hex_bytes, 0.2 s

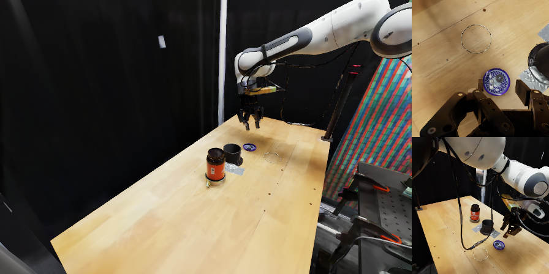R 225 367 726, 16 90 -40, -93 0 -37, 50. Camera 478, -1 50 87, 100 1 0

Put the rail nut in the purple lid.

802800807800800800679
